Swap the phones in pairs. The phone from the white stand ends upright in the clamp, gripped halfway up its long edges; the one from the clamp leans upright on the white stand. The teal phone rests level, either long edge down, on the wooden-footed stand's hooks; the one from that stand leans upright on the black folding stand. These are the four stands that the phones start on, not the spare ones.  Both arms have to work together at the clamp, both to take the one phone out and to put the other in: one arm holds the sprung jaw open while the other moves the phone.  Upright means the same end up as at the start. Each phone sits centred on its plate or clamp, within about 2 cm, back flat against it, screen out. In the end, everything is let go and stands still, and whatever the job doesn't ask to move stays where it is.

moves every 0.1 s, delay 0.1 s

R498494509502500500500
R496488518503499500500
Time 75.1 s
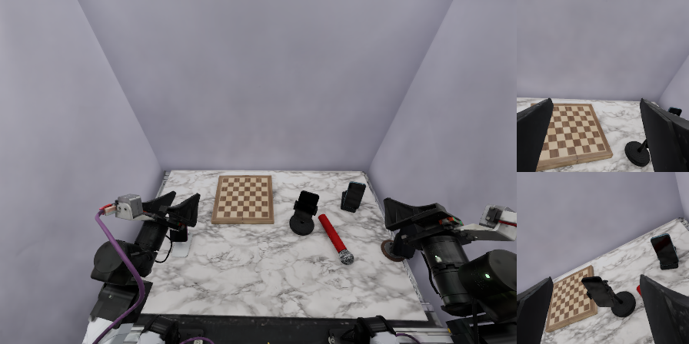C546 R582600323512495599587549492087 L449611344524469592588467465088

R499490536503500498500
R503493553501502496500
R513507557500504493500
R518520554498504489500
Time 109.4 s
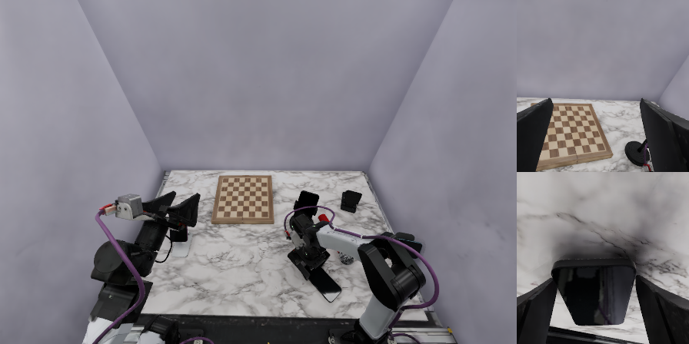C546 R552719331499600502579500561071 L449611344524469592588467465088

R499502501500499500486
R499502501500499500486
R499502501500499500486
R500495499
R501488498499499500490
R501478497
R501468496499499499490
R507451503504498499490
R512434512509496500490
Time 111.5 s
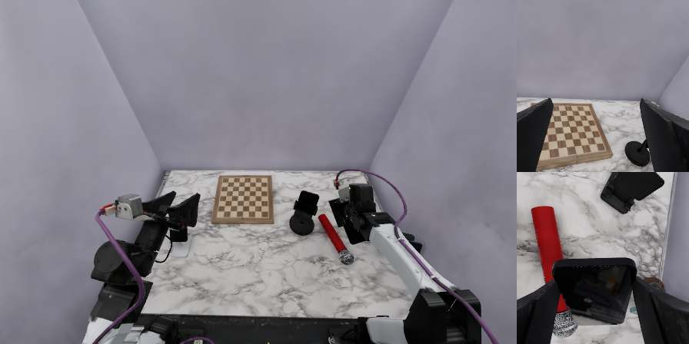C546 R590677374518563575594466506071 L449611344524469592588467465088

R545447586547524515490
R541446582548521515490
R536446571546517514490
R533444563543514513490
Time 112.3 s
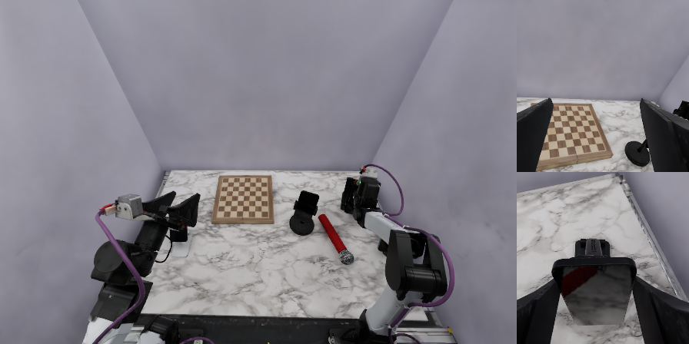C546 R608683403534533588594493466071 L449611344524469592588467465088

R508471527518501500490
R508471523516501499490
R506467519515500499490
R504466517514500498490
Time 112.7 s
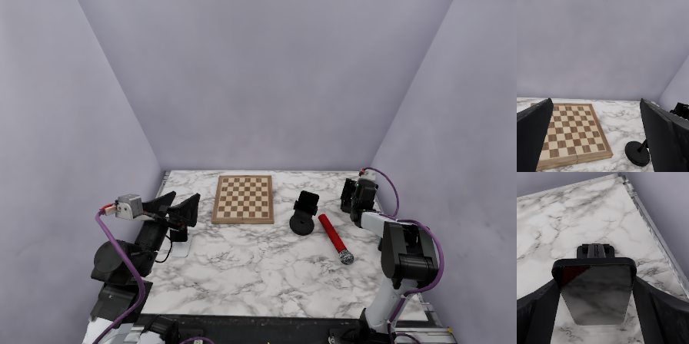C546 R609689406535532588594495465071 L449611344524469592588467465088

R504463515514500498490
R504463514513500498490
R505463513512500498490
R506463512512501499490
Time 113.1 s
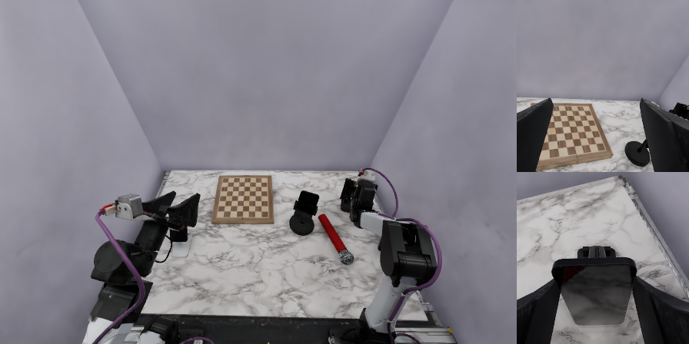C546 R609688406535531588594495465071 L449611344524469592588467465088

R506463512512501499490
R506463512512500499490
R504464512511500498490
R503468511510500499490
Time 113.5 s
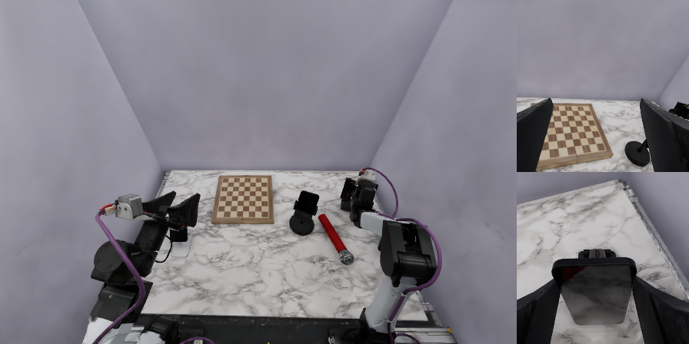C546 R609686408535528589593496465071 L449611344524469592588467465088

R502474508508500499490
R501484503505500499490
R501492499
R500496498
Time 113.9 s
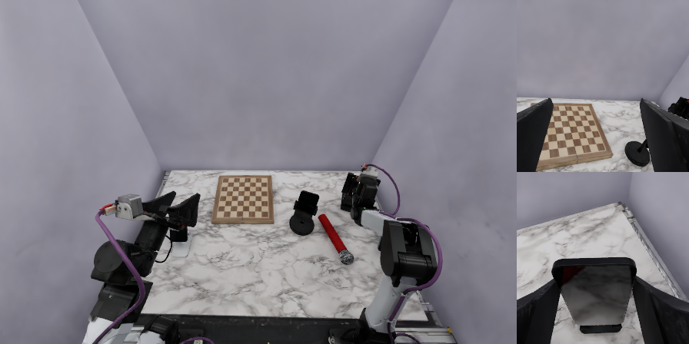C546 R610680410535521591593498464071 L449611344524469592588467465088

R500497498
R499498498
R499499498
R499501498
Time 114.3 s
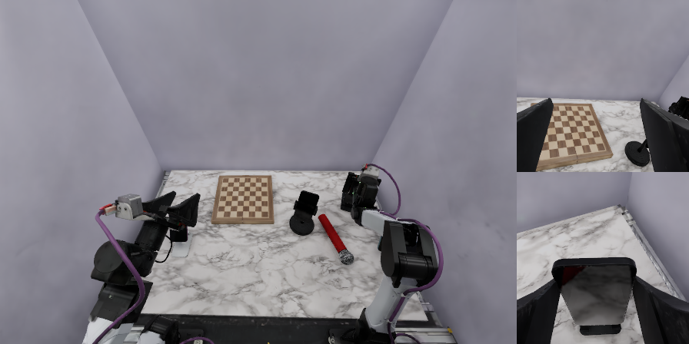C546 R610679410536520591593498464071 L449611344524469592588467465088

R499504498
R499505499
R499505499
R499505499
R499505499
R501508498
R502510498
R503514499499499499490
R504518500500499499490
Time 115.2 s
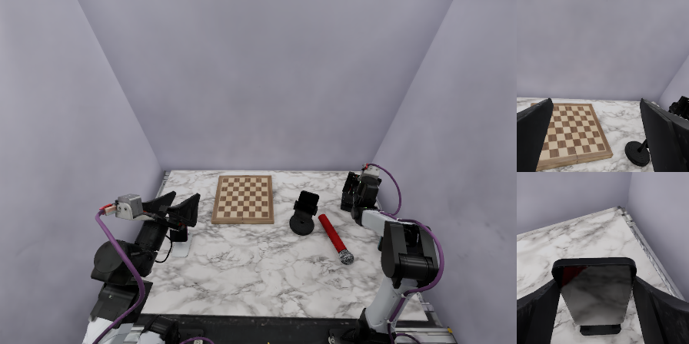C546 R610679410536520591593498464071 L449611344524469592588467465088

R504520501
R503523502500499499490
R501528502
R499532500497498499490
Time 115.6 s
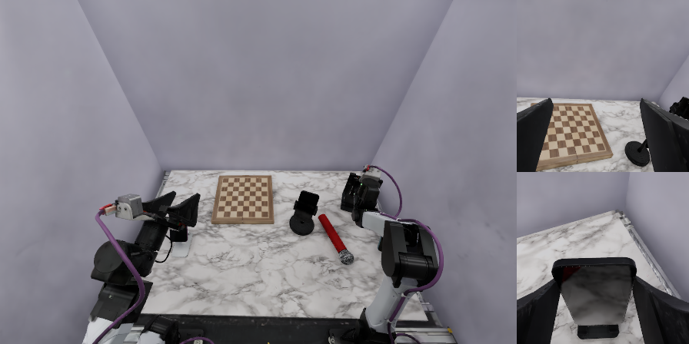C546 R611680410536517592593499464071 L449611344524469592588467465088

R498529500497498500490
R498524501
R499519502
R499518502
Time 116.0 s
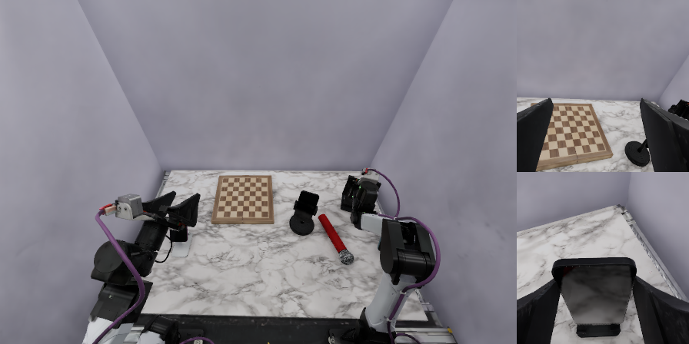C546 R611683410535517592593499464071 L449611344524469592588467465088

R499518501
R499518501
R499518501
R499519501
R499517500
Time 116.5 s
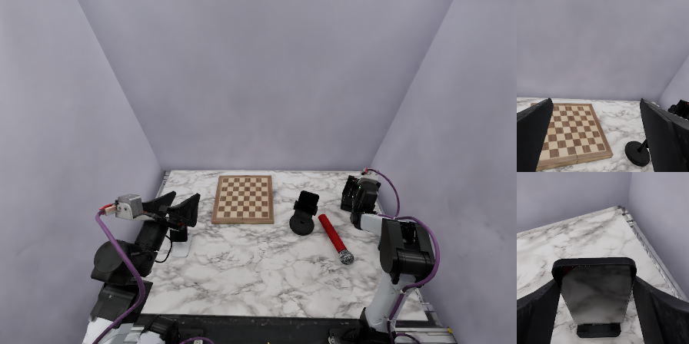C546 R611684410535517592594499465071 L449611344524469592588467465088

R500512499
R500504499
hold
hold
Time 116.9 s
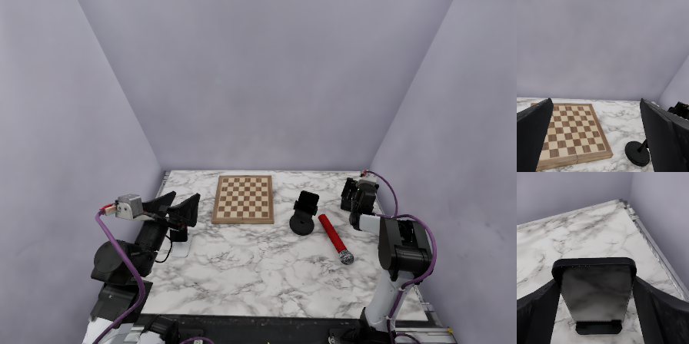C546 R611687410534518592594498465071 L449611344524469592588467465088

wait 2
R501501499499501500517 L507505504500501501500
R501501499499501500517 L515509509499502503500
R500501499499501500515 L533520516497506505500
R500503499 L547530522496508508500
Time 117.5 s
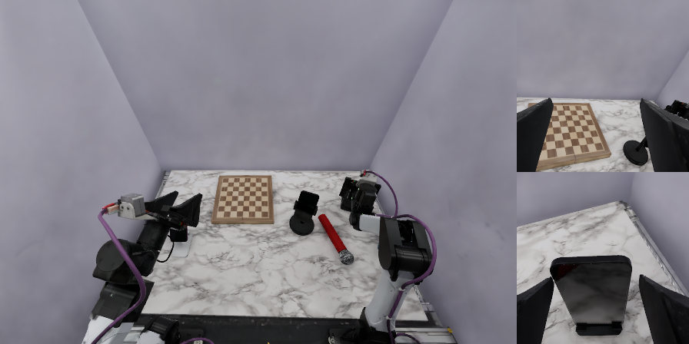C546 R611686410534518592594498465087 L453612345528470591587467463088

R499498497500500500500 L559540525495508510488
R497492496 L564543525495507512488
R492492489 L565539522498503512478
R487490483 L563534521501500512486
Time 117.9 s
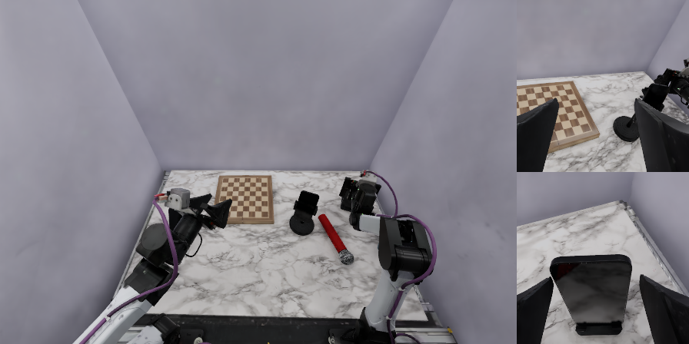C546 R611687410534518592594498465087 L476629353544486589585474454073

R483494471496497499500 L561531519504496512477
R479497466493495498500 L560526518506494511486
R475499465487489495500 L559526516507491510482
R473501467481483493500 L560523515509490509491
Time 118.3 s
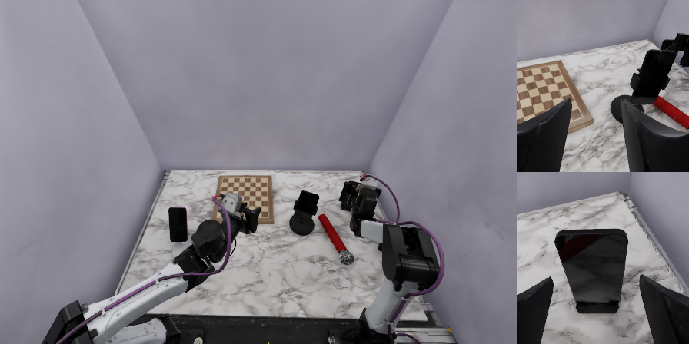C546 R607685400532521592595495468087 L499648357547498588587488453048

R474498472476476491500 L561518512511489506492
R475496474472470490500 L561517511512488504500
R469495472470463491485 L562520508512488501500
R464490470469457493485 L562523506512488500500
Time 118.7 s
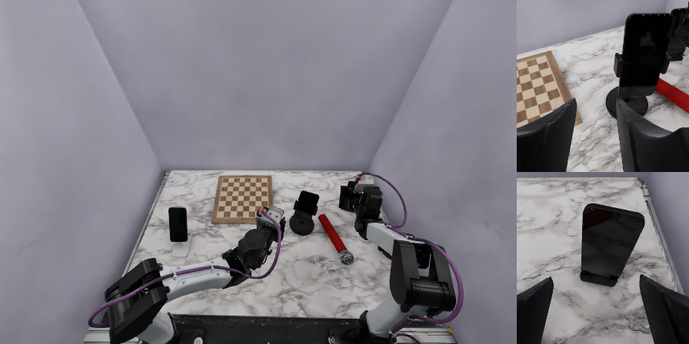C546 R601682395517535592598484489085 L519662359544500590590501456041

R454490464470449497473 L555521507511489498500
R447493458470443502483 L549518509510491497500
R443488451474439510476 L529506520507493497500
R441482446478438517486 L515498530505494498500
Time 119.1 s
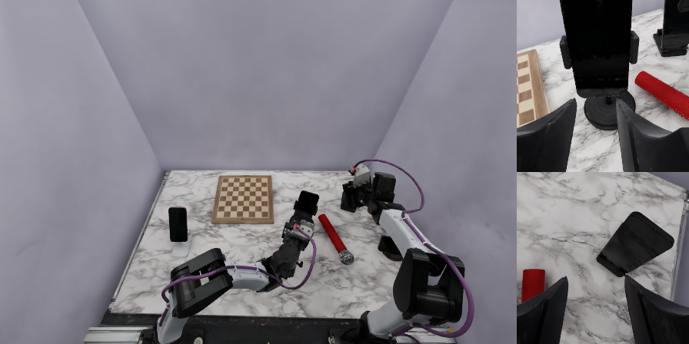C546 R593673390481553582592480534055 L539677360538495592592509463041

R439478443482440526486 L506490529503496498500
R437474439485444533494 L504487527503497497500
R438469442487453539500 L503490518502498498500
R440463446488461543500 L504494509
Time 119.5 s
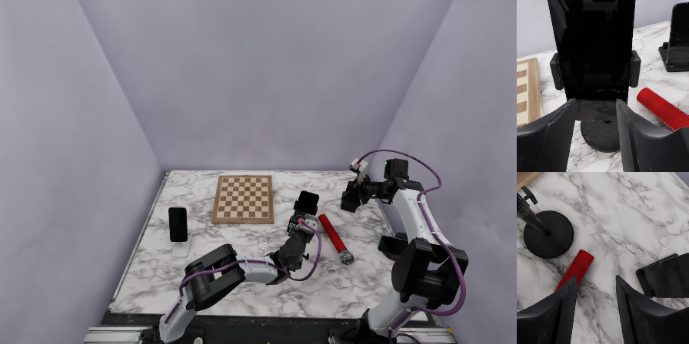C546 R582665382436555554563497578039 L541675368533491594594508467041

R443467457489471538500 L505496503
R445471468490478533500 L504496502
R455480479492488523500 L505496501
R461485489495493516500 L504497501
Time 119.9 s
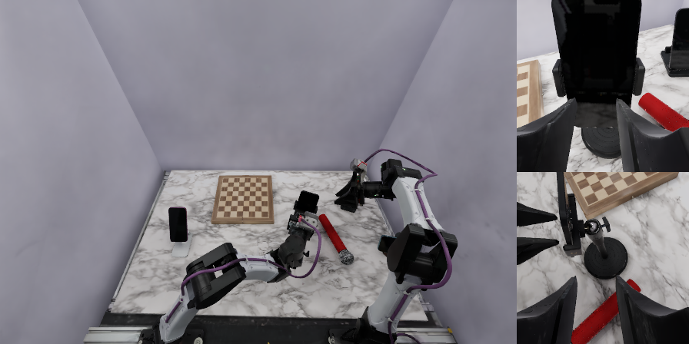C546 R570660375412537530538515592039 L542675369533491594594507468041

R469490493496497511500 L504497501
R474493493495498509500 L504498501
R480490492495499508500 L504498501
R484489491495499508500 L503500500
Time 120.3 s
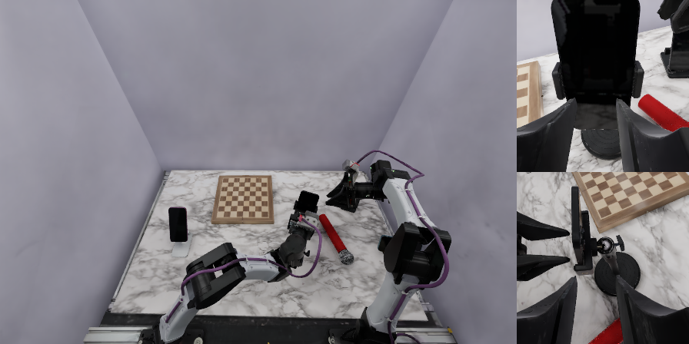C546 R563661376409533527533517593039 L542674369533490594595507468041

R487490489495499507500 L502502500
R489489488494499507500 L501503500
R489488488495498507500
R488487487495498507500
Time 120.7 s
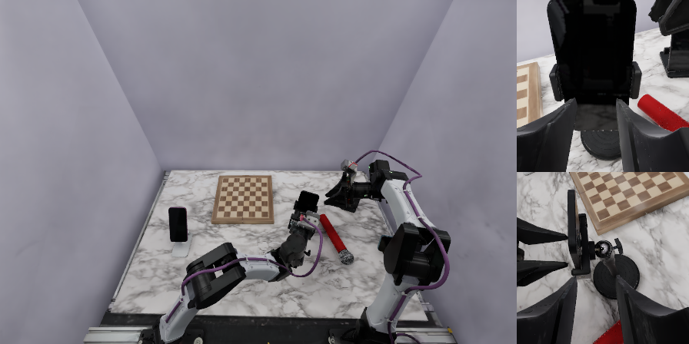C546 R562662376409532527534518592039 L543674369533491594594508467041

R489487487495498507500
R489487487495498507500
R490488487495498506500
R492491489496499505500
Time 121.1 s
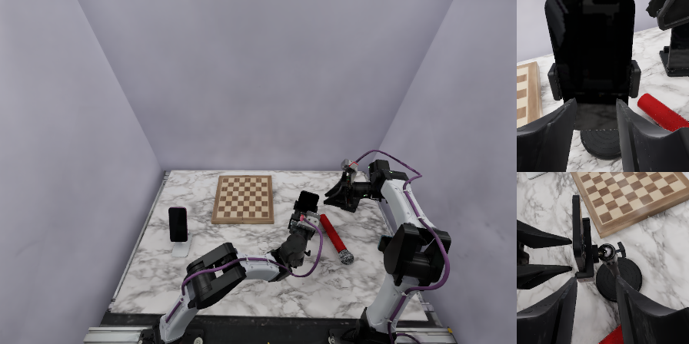C546 R560660375408529526533520592039 L543674369534491594594508467041

R495496493496499503500
R498499496
hold
R501502502
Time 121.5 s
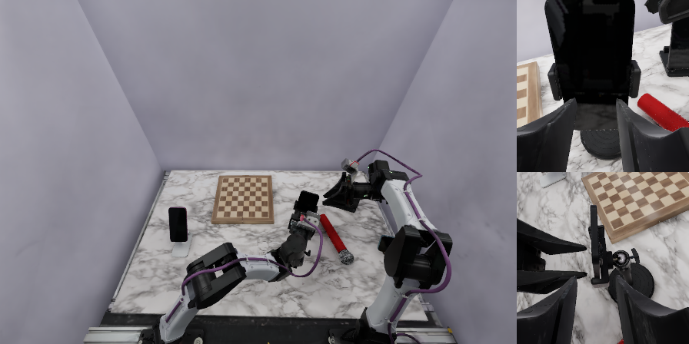C546 R559658373407527524531524592039 L543674369534491594594508467041

R501503503
R501502504
R501502504
R501502504
R501502504
R501502504
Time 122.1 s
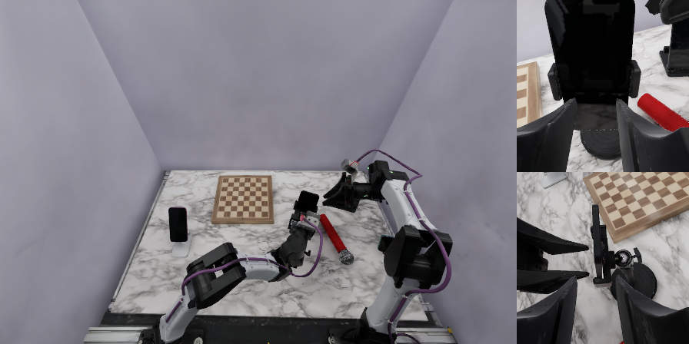C546 R559658372407527524531525592039 L543674369534491594594508467041

R501503503
R501503502
R501501501
hold
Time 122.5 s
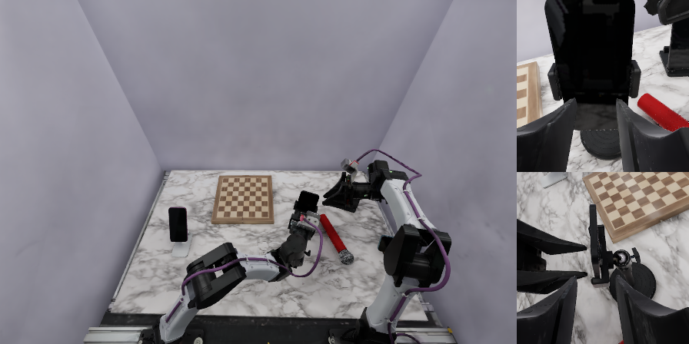C546 R559658373407527524531525592039 L543674369534491594594508467041

hold
R499501501500499500500
R498502501498498501500
R494503502497497502500
R491504502496497503500
R486503501498498502500
R482500502501499501500
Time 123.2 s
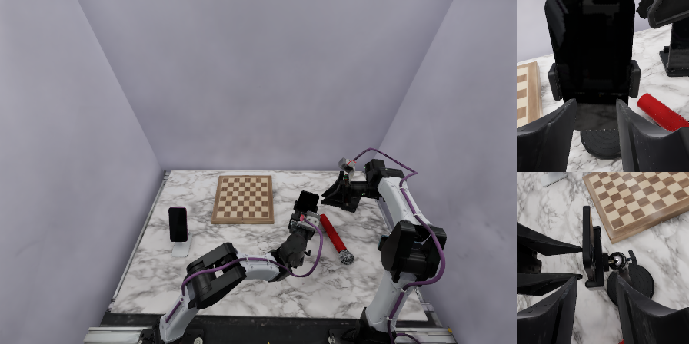C546 R557660375406527521528526592039 L543674369534491594594508467041

R481500502
R481501500
R486496498500501501500
R490494497
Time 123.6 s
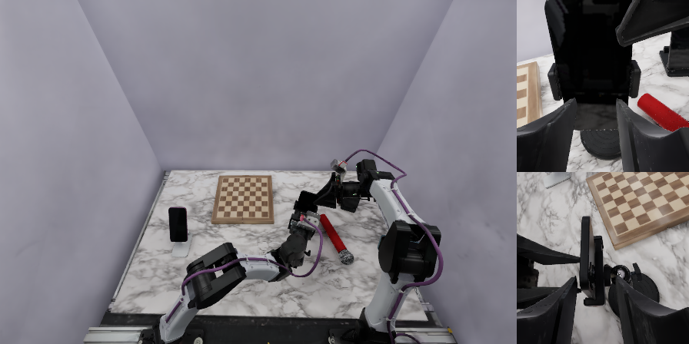C546 R551662376405526520526526593039 L543674369534491594594508467041

R496494496
R499496495
R500495495
R500496494
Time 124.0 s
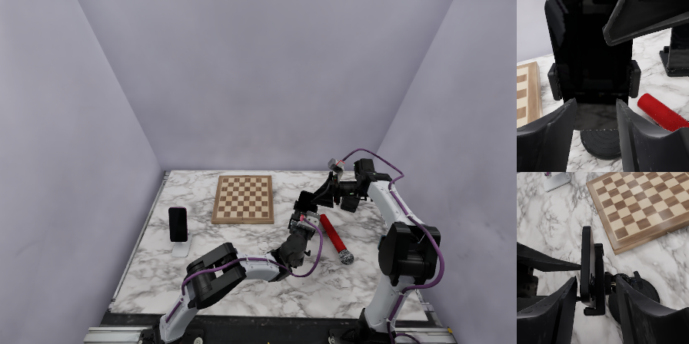C546 R550662377405525520527526593039 L543674369534491594594508467041

R500496494
R500496493
R500496494
R501497497
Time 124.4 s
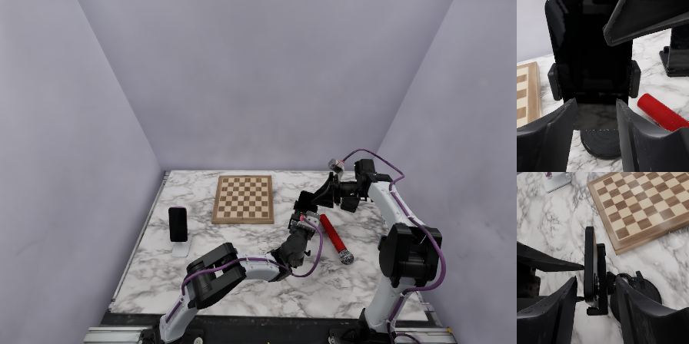C546 R550661376405525521527526593039 L543674369534491594594508467041

hold
R501503501
R501504501
R501504501
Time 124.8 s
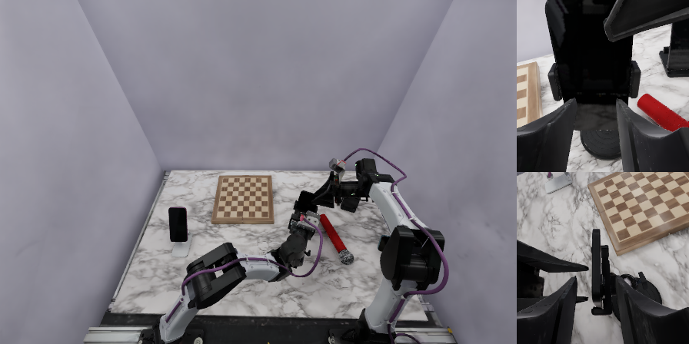C546 R550660375406525521527525593039 L543674369534491594594508467041

R501503501
R500503501
R500503501
R500503500
R500502500
R500502500
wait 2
R500502501499500500462 L499499501499500499500
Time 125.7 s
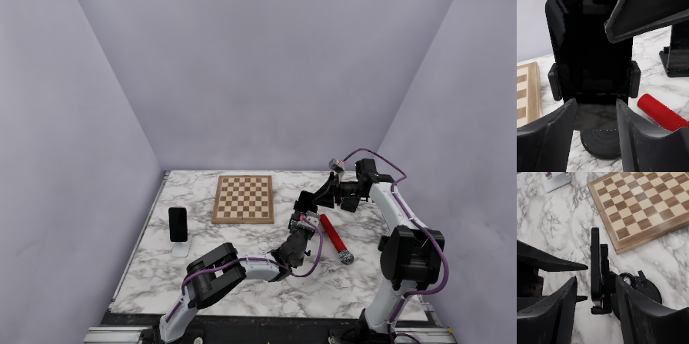C546 R550660375406526521528525593039 L543674369534491594594508467041

R500502501499500500462 L499497501498499499500
R500502501499500500477 L499493503497498499500
R500501500499499501490 L498489504496497499500
R500501500499499501490 L499488506495496501505
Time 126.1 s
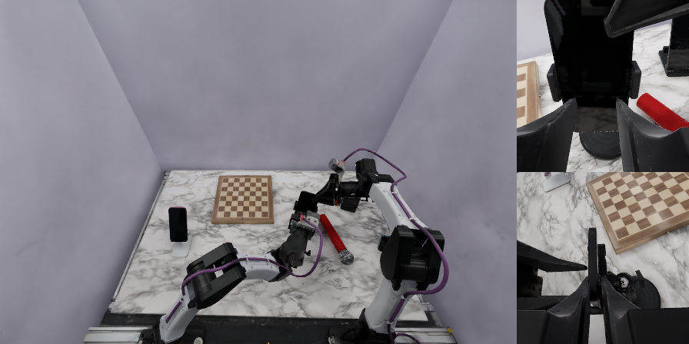C546 R550660375406526521528525593011 L543675369534492594594507467041

R500501500499500501490 L500489507494496501505
L499487507494496501506
L498486507494497501500
L497489506495497501500
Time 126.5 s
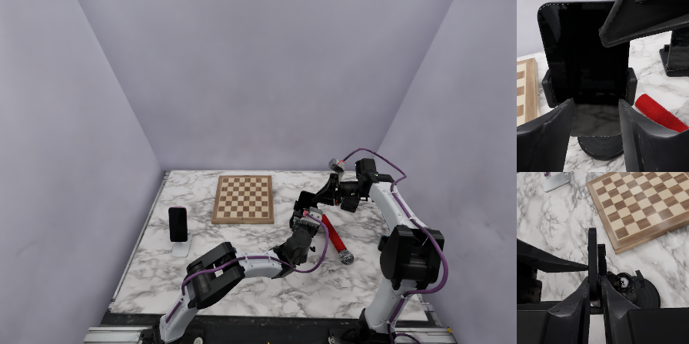C546 R550660376406526521528525593011 L545674371532497595595507469046

L497490505497498501500
L497489504
L497489503
L497488502
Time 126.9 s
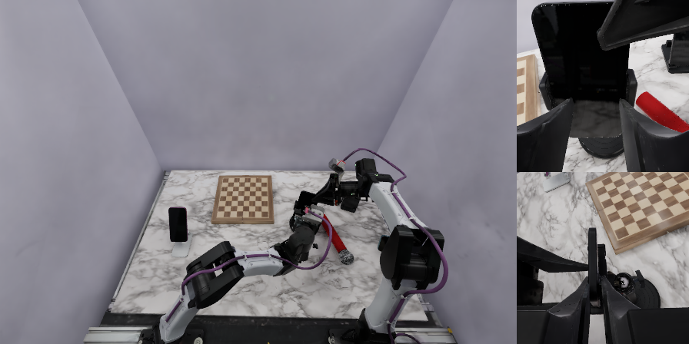C546 R550660376406526521528525593011 L545674372531499595595508469046

L496488502
L496488502
L496488502
L496489502
